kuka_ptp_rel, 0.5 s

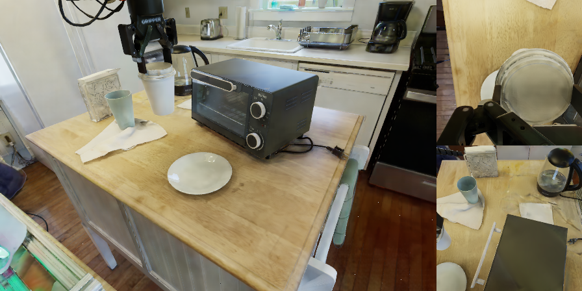R joints -20 -17 4 -138 4 120 75, 431 -116 270, 1 3 -100, 100 -5 0, 78. Camera 24 -564 413, 70 47 -54, 54 -84 -4

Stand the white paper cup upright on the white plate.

PTP_REL {A1 -4.07, A2 2.45, A3 -3.44, A4 1.24, A5 -1.22, A6 0.93, A7 1.92}
GRIP(78.1)
